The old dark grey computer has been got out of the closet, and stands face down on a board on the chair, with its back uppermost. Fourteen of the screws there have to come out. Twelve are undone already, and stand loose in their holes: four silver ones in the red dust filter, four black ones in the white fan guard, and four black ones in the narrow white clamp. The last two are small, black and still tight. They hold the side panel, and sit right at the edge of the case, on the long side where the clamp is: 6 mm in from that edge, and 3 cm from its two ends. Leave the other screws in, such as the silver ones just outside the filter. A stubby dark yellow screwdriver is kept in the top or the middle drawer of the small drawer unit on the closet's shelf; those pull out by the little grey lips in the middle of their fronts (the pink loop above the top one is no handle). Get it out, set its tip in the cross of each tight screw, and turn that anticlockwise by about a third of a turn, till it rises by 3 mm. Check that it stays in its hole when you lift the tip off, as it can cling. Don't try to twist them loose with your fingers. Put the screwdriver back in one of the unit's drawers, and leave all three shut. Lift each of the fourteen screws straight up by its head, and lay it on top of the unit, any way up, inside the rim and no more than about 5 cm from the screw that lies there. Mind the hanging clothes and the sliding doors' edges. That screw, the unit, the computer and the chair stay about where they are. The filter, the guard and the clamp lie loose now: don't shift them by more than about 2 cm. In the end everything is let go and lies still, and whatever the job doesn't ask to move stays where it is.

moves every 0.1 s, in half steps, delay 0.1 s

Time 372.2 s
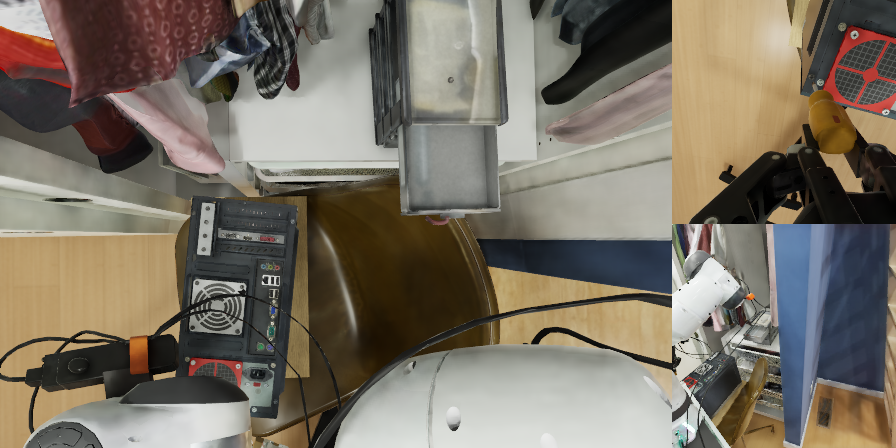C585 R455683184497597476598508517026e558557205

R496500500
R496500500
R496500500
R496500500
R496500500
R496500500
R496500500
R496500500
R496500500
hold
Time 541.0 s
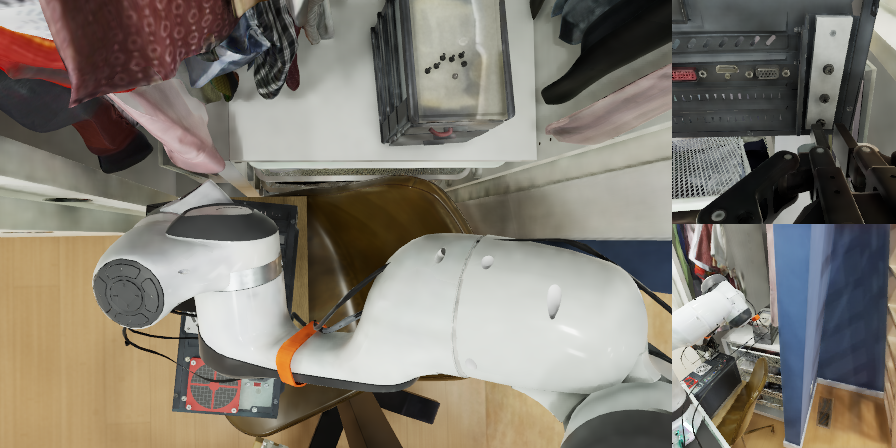C585 R465703261503596529400500509013e559578211

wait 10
R502502501
R504504500
R504506500
R504508500
R503510499
R503510499
R502512501
R502514501
R502514501
R500516500
R499514502
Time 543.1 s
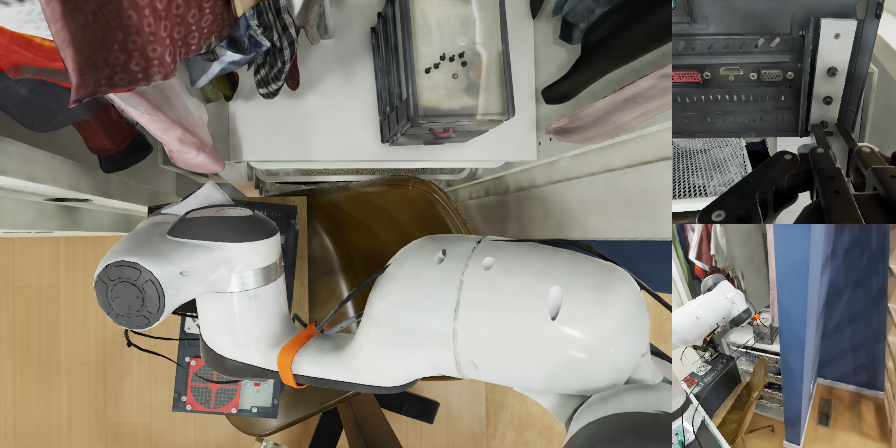C585 R465704260503596529400501509013e559578211

R497514501
R497512501
R497512501
R497512501
R497512501
R495512502
R495508502
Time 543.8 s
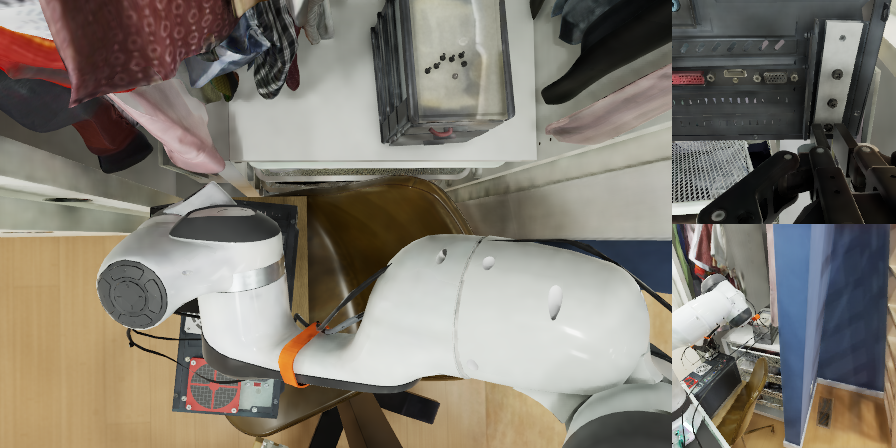C585 R466704260503596529400501509013e559578211

R495508502
R495508502
R495508502
R495508502
R495508502
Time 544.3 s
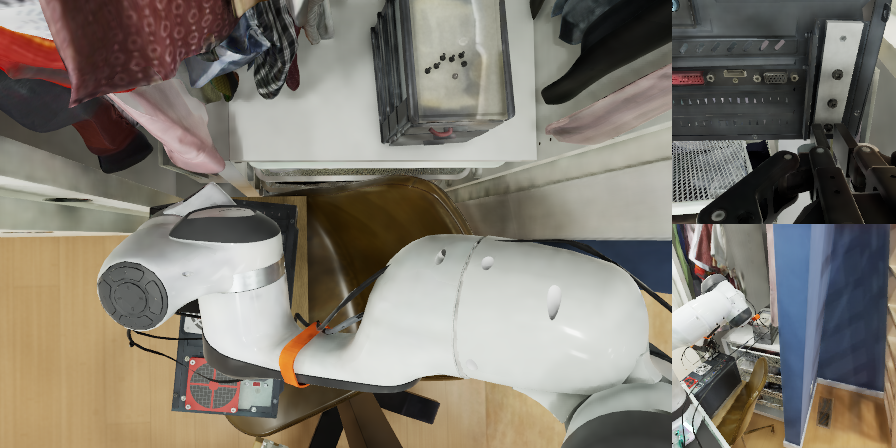C585 R466704260503596529400500509013e559578211

R497508501
R500498500
R503486499
R498488499
R495490502
R495490502
R496490500
R496492500
R496492500
R497492501
R496492500
R497492501
R497492501
R497492501
R497492501
R499492502
R502496501
R504498501
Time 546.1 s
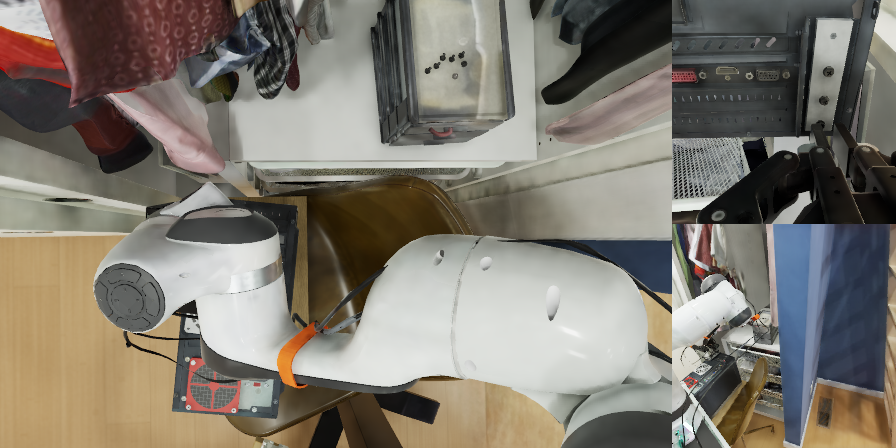C585 R464703260502595530400500509013e559578211

R504498500
R504498500
R504498500
R504498500
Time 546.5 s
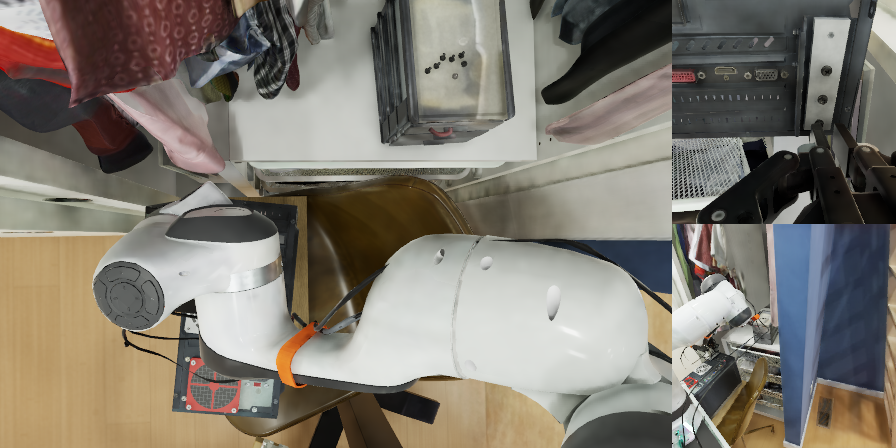C585 R464703260502596529400499509013e559578211

R504500500
R504500500
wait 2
R503502499
R504504500
R503506499
R503506499
R501508498
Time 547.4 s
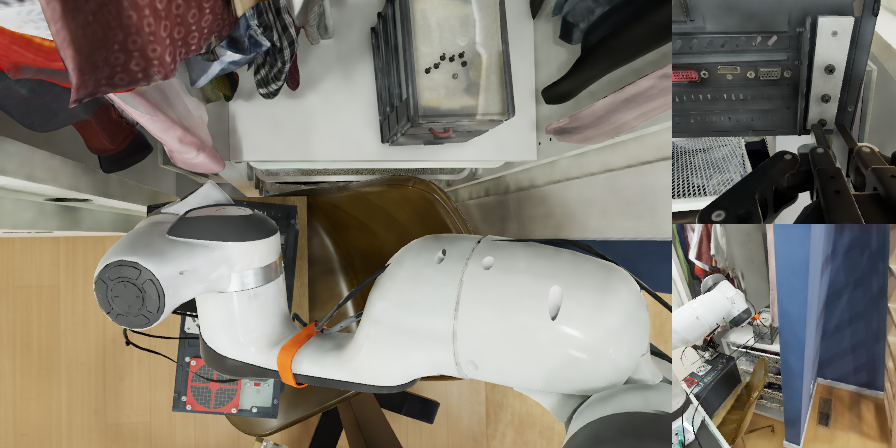C585 R465704260503596529400500510013e559578211

R501510498
R501512498
R501514498
R501516498
R501516498
R501516498
R500514500
R500514500
R499512502
R497508503
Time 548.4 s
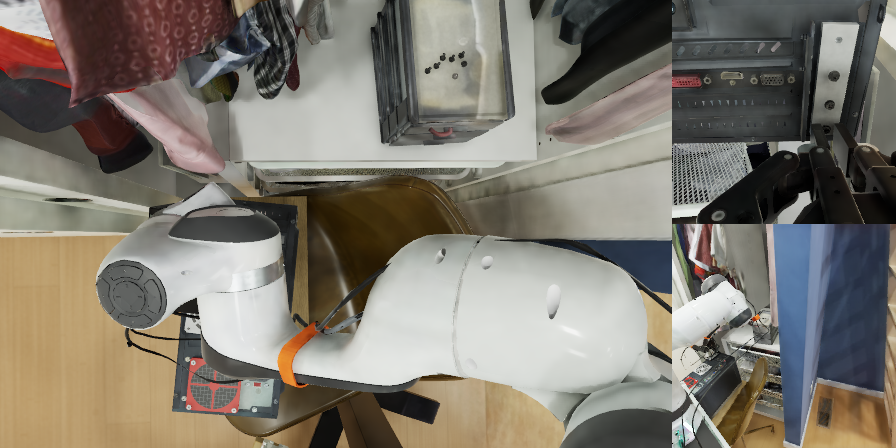C585 R465705260503596528400500510013e559578211

R498508506
R498506506
R498506506
R499504504
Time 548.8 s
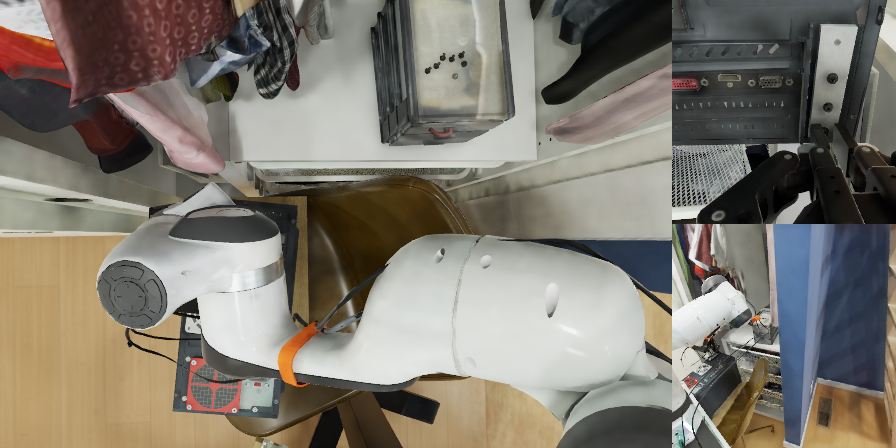C585 R465705260503596529400500509013e559579211

R499504504
hold
hold
hold
R502502501500500500487
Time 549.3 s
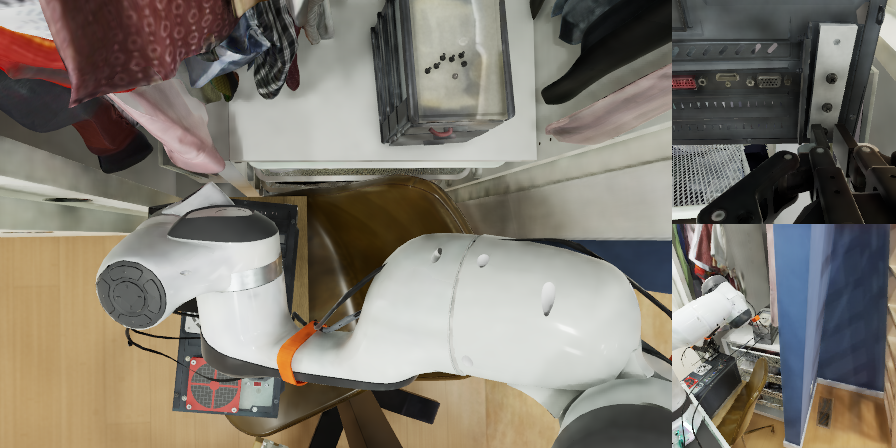C585 R465705260503596529400500509013e559579212

R502502501500500500487
R502502501500500500490
hold
hold
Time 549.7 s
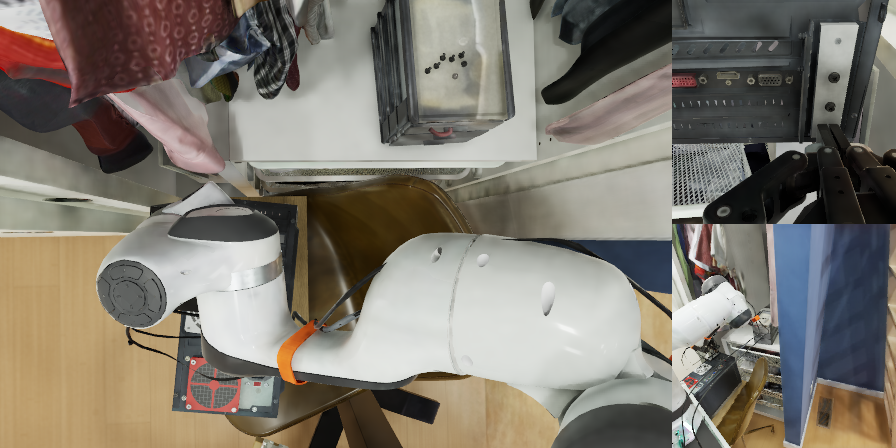C585 R465705261503596529400500509005e559579211

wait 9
R501500498
R501498498
R500496500
R500494500
R500490500
R500488500
R500486500
R500482500
R500478500
R500474500
R500462500
R500450500
R535428488
R568408473499502497496
R604386463500504496496
R627372454498504493496
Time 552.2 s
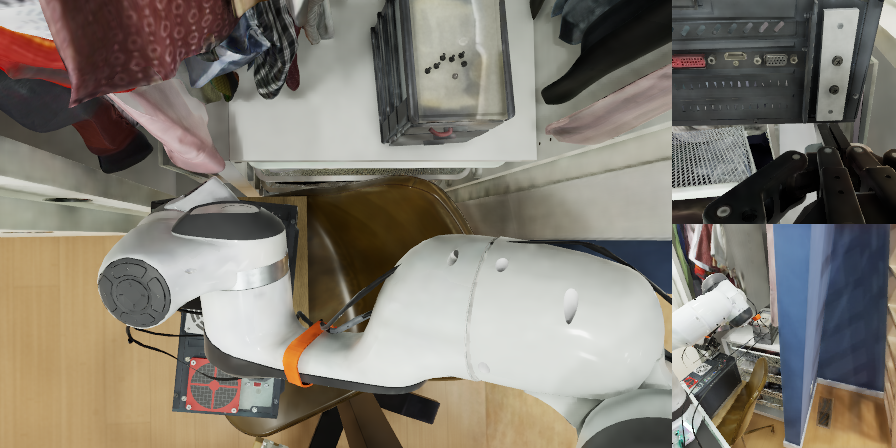C585 R469698262502595530401499510005e564574209

R601396455498502493496
R599392461499502491496
R594386468501502492496
R596370483501502492496
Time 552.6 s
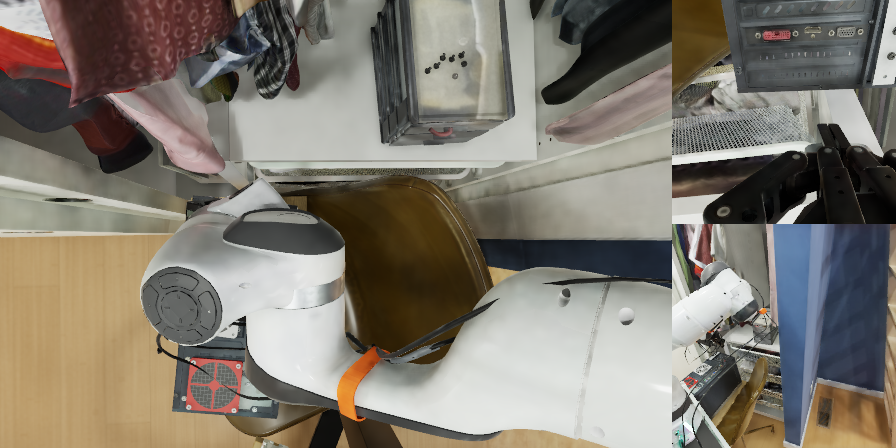C585 R484686261505595530401501513005e575562200

R605358493502502490496e552382398
R607356505502504488496e545388393
R606358509502504488496
R603366516501504485496
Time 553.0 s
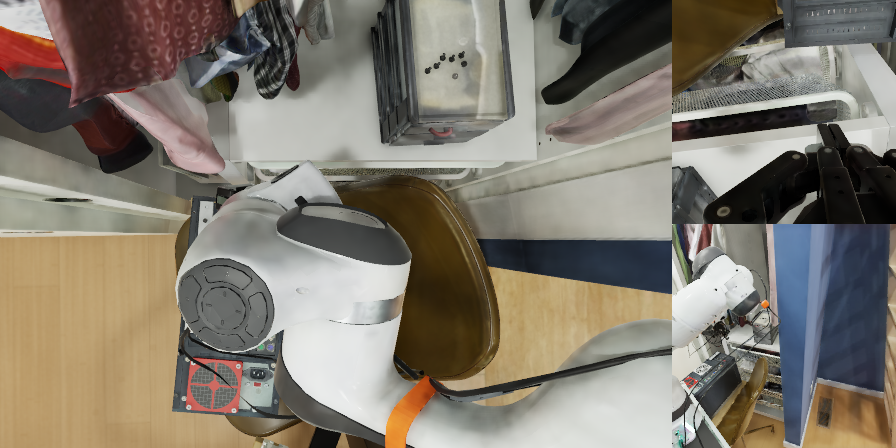C585 R498667266507595532401502516005e583551189

R601370522501504485496
R597376531501504485496
R596378541501504485496
R597386554499504485496
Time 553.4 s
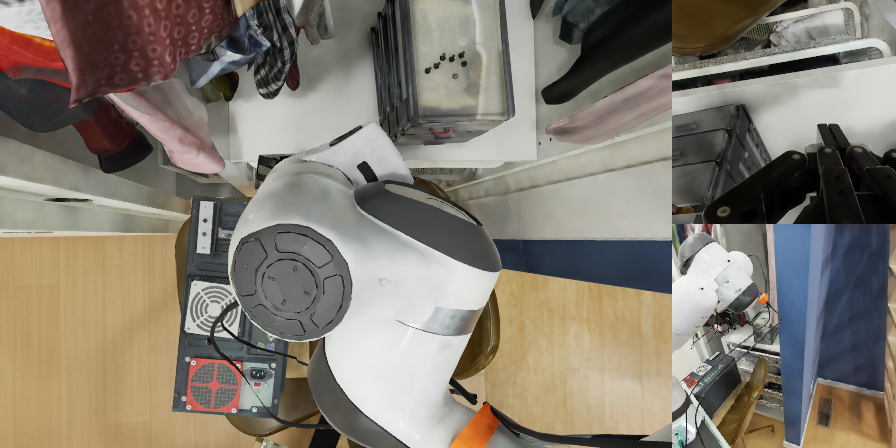C585 R511650273510594533402505518005e587544179

R597390565499504485496
R589412564499504487496
R581430561498504489496
R575444555498504489496
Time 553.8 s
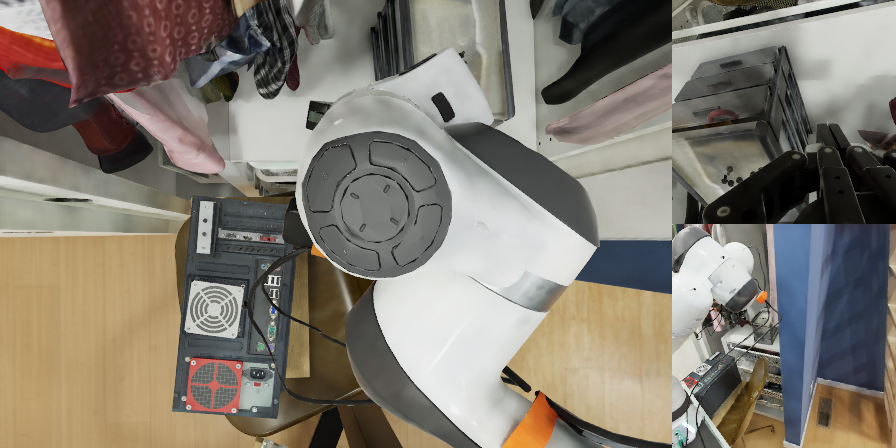C585 R525638285515593534402509520005e589542175

R554460533497504490496
R551484530497502492496
R546500524496502494496
R546510526496502494496
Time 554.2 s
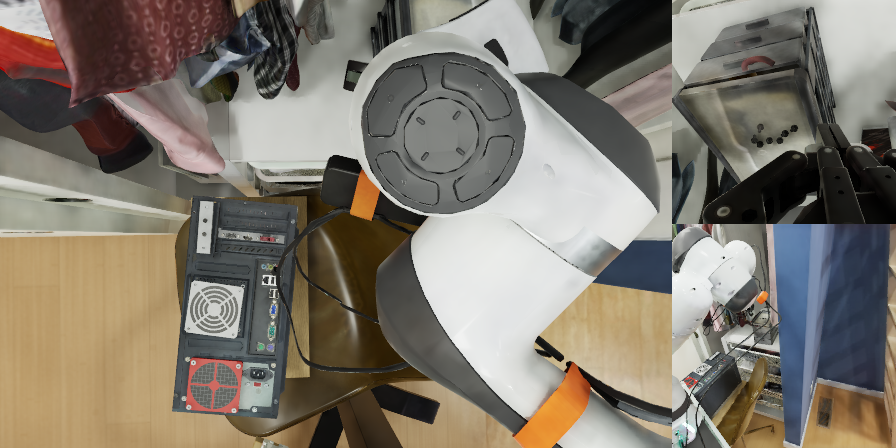C585 R533636292518592535403511521005e589542176

R541508527
R529504524
R521504519
R516504515
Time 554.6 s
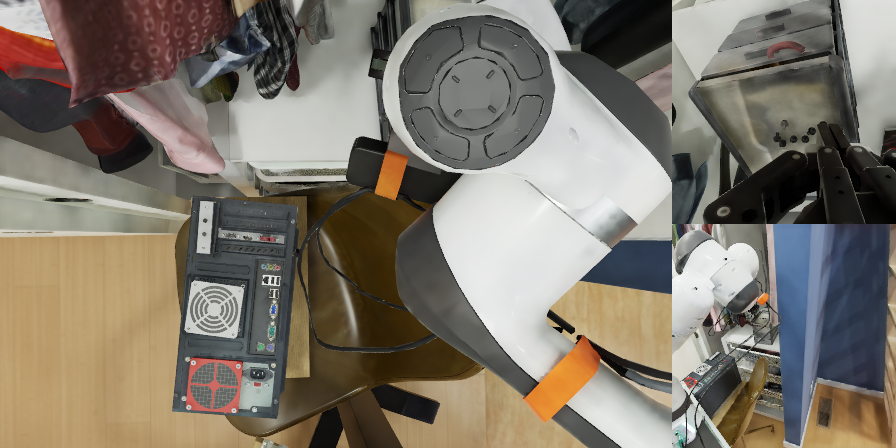C585 R539639295520592533403513523005e589544177

R513506511
R511506511
R509506510
R507504509
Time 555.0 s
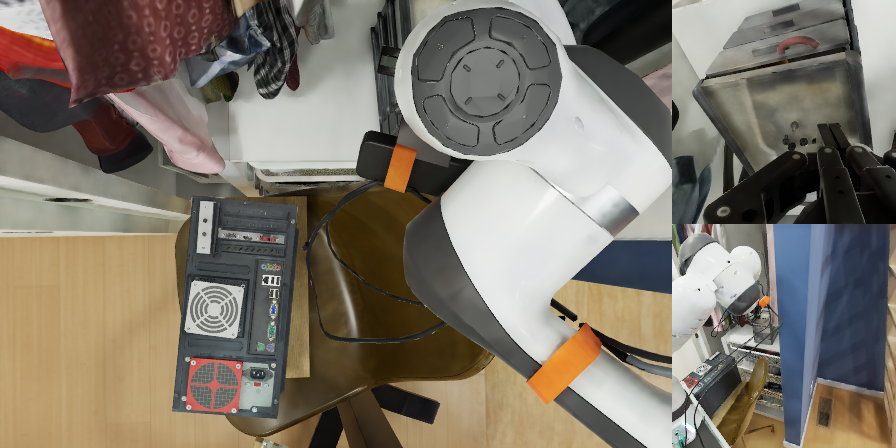C585 R541641296521592532404514523005e589545178

R506502511
R503498508
R500494506
R498490506
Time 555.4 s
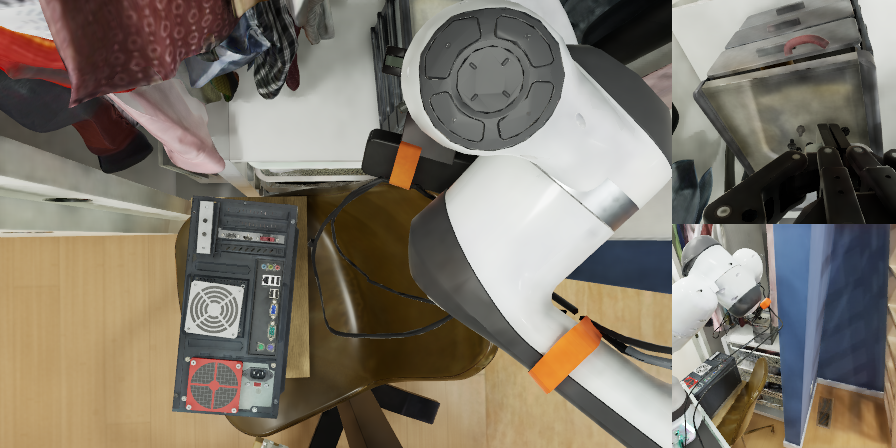C585 R543643297521592532404514523005e590546179

R496490505
R496488505
R497490503
R500492500
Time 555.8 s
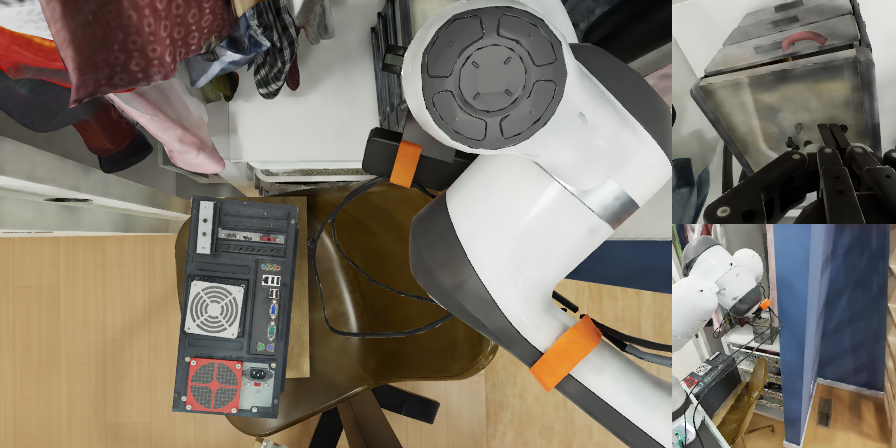C585 R542642297520592533403513522005e590546179

R501494498
R501494498
R501494496
R501494496
R503496497
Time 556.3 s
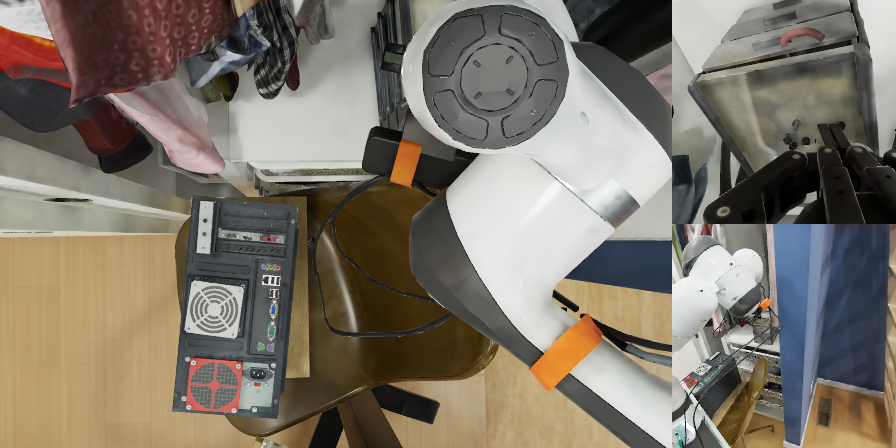C585 R542642298520592533403513521005e590546179

R503496497
R506498496
R506498496
R504498495
R501500496
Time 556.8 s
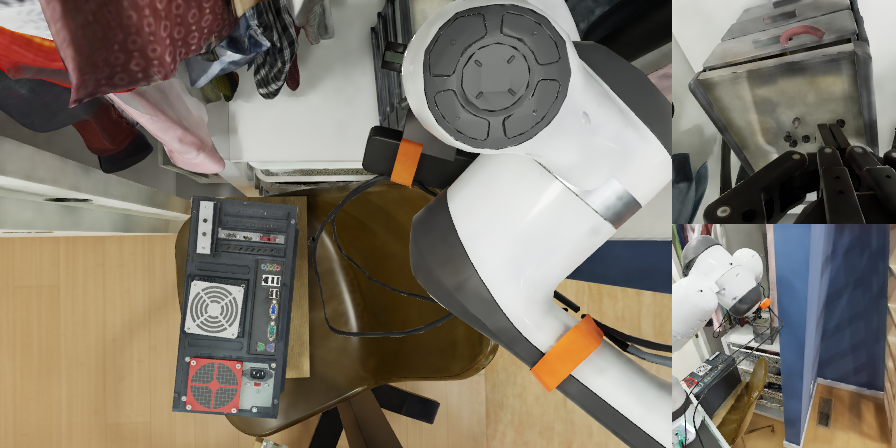C585 R542641298520592534403513522005e590546179

R500500496
R500502496
R500502496
R498502495
R498502495
R500502496
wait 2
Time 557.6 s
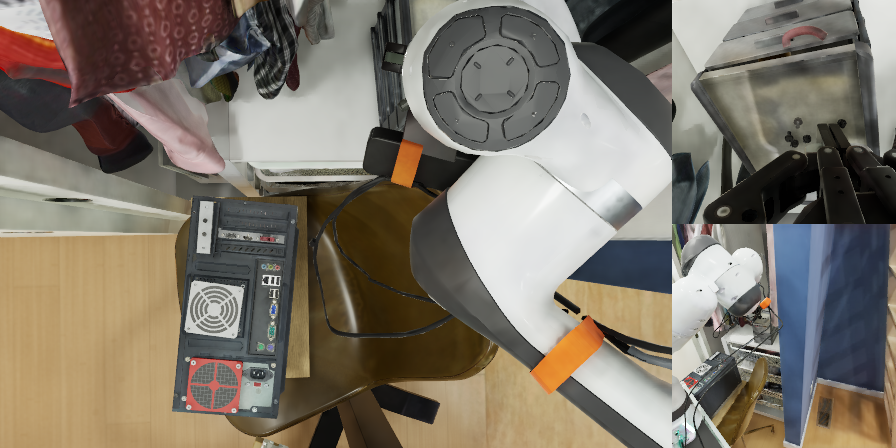C585 R542641297520592534403513521005e590546179

hold
R501500498500502500514
R501500498500502500509
R501500498500502500507
hold
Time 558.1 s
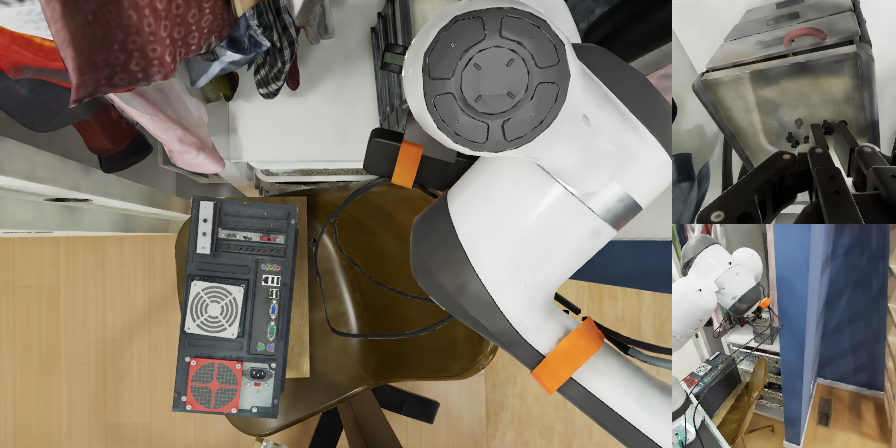C585 R542641297520592533403514521013e590546179

hold
hold
hold
hold
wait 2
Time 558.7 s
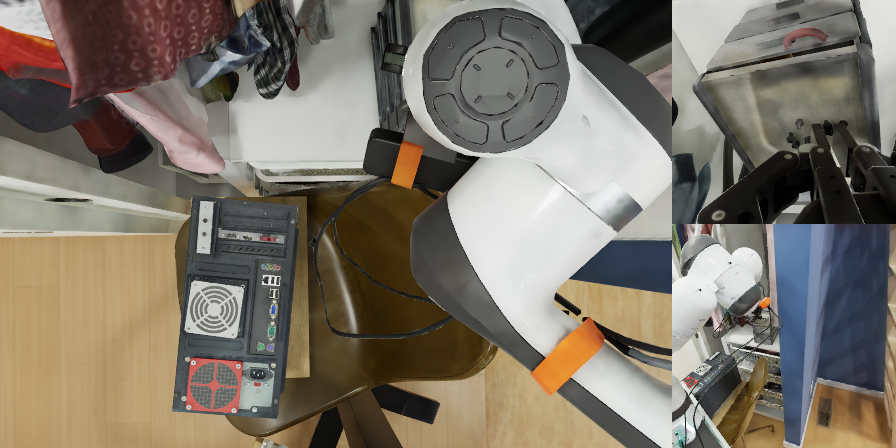C585 R542642297520592533403513522013e590546179

hold
R476474484
R452448469497498501500
R437446448497498503500
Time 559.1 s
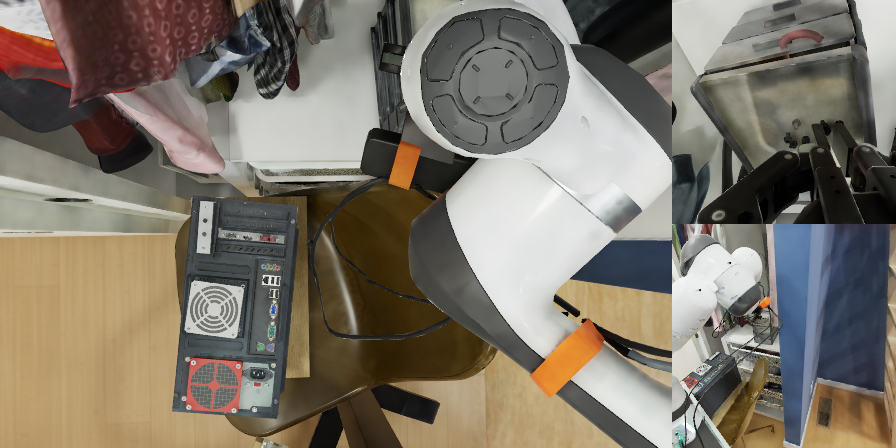C585 R539639296519592533403512522013e589544178

R435456436496498500500
R439474430496498500500
R444500429496498500500
R447516432496498500500
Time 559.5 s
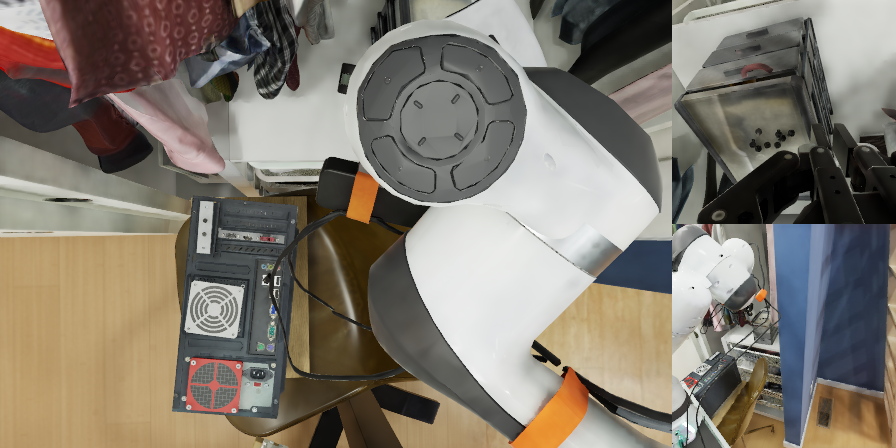C585 R528634286517593531403511520013e588541175

R448526435497498503500
R465518457
R463522462499498504500
R460526465500496504500
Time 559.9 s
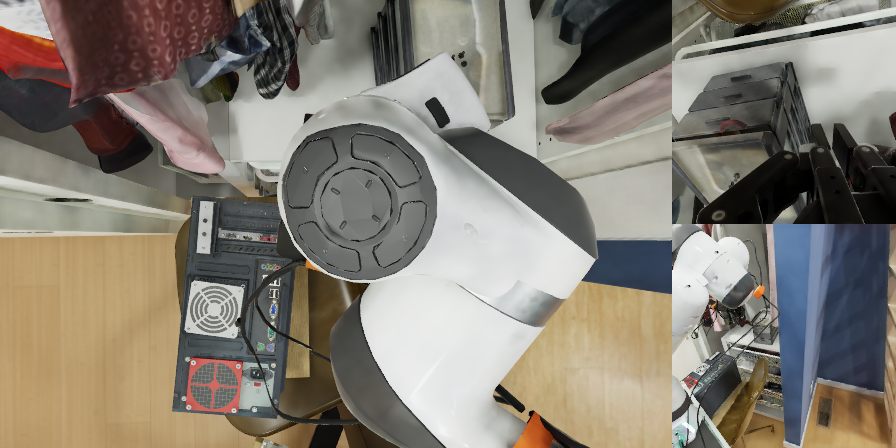C585 R521640276517595528403511519013e587539174

R450534462500496506500
R457524477502496505500
R450530481503496508500
R444538485505494508500
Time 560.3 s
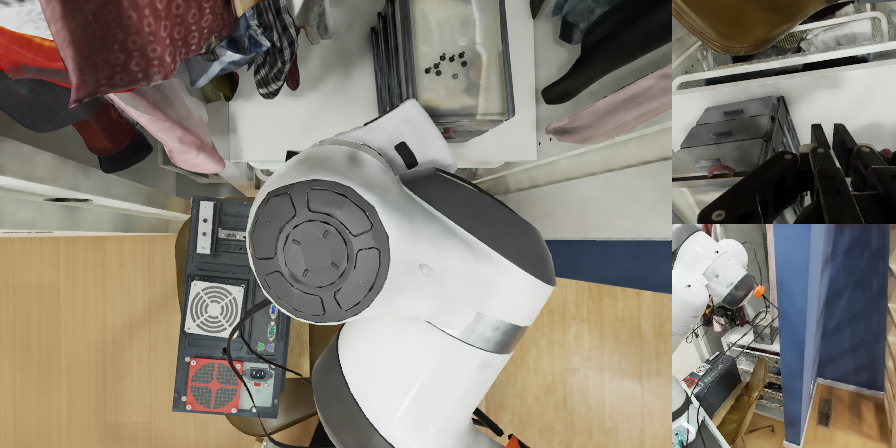C585 R516645267516596525402512519013e586539175

R436550482505494508500
R447538493506494507500
R442542495505492508500
R438546495505492510500
